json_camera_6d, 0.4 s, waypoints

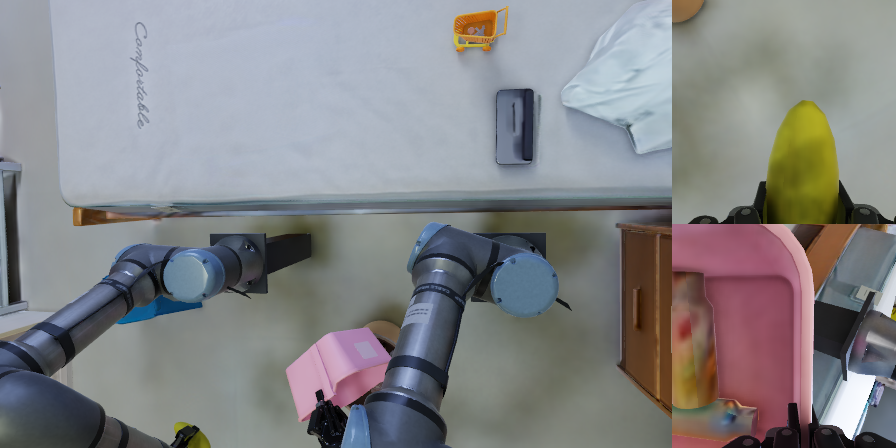R -37 427 1033, -31 -77 56, -70 -22 -68, 7. L -410 603 1177, 24 -4 97, -46 87 16, 46. Camera 1535, -25 5 -97
{"right": {"position": [-0.037, 0.427, 1.033], "rotation": [-0.649, 0.597, 0.472, -0.697, -0.216, -0.684], "gripper": 0.007}, "left": {"position": [-0.410, 0.603, 1.177], "rotation": [0.853, 0.485, -0.194, -0.462, 0.873, 0.156], "gripper": 0.046}}

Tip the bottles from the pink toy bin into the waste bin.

{"right": {"position": [-0.036, 0.429, 1.035], "rotation": [-0.650, 0.598, 0.469, -0.689, -0.203, -0.696], "gripper": 0.000}, "left": {"position": [-0.410, 0.603, 1.177], "rotation": [0.852, 0.486, -0.194, -0.462, 0.873, 0.156], "gripper": 0.006}}
